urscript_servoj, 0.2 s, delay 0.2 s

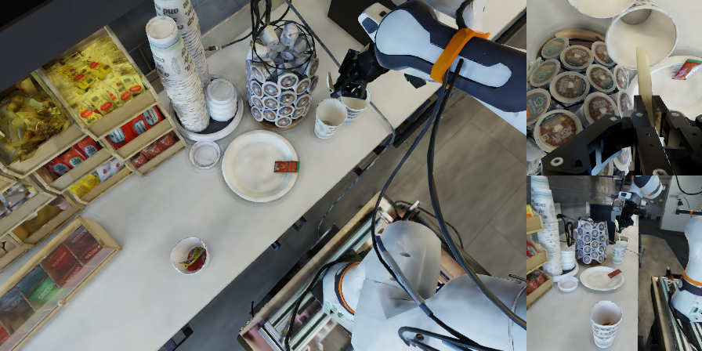R joints 25 -31 -69 -138 -3 126 -90, 375 -276 213, 28 33 -90, -76 65 0, 13. Camera 176 153 882, 23 -21 -95, -68 -74 0
servoj([0.4294, -0.5330, -1.2020, -2.4009, -0.0443, 2.1961, -1.5741])
rq_move(217)

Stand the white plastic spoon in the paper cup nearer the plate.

servoj([0.4876, -0.5089, -1.2836, -2.4363, -0.0332, 2.2681, -1.6113])
rq_move(254)
